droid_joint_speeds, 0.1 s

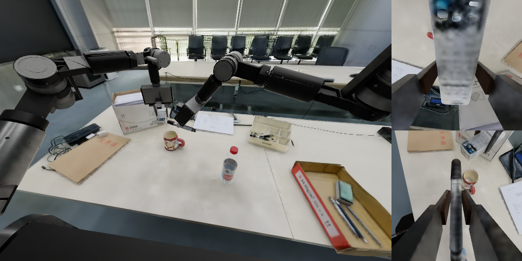R joints 14 103 4 -56 99 64 2, 580 132 281, 22 53 -82, 93 -38 0, 16. L joints -26 85 28 -52 -125 87 126, 720 267 223, 0 0 -100, -25 97 0, 48. Torso joints 497. Base. Head 7 40. Camera 130 8 627, 76 9 -64, 12 -99 0

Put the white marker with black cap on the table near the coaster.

[0.00, 0.00, 0.00, 0.00, 0.00, 0.00, 0.00, 1.00, 0.00, 0.00, 0.00, 0.00, 0.00, 0.00, 0.00, 0.94, 0.000, 0.002, 0.049, 0.04, 0.00, 0.00]
